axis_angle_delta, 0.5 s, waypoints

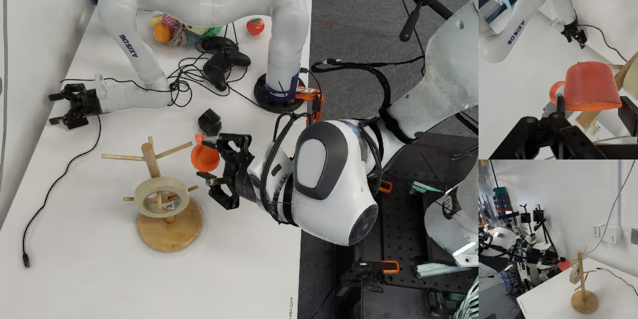R 563 25 337, 78 -48 -40, 9 71 -69, 57. Camera 441 471 1066, 7 -52 -85, -99 -13 0

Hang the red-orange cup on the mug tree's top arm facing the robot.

position: 1.8 0.7 -0.8; rotation: 0.61 -0.79 0.01 0.9; gripper: 1.6
